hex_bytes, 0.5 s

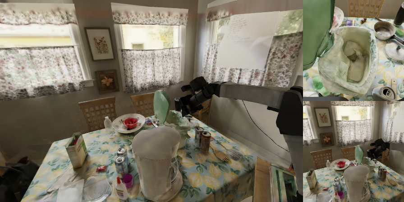R 204 351 640, -36 67 65, 88 0 48, 74. Camera 662, -2 36 93, 100 7 0

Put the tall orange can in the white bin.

7FA7FB8018007F9805010
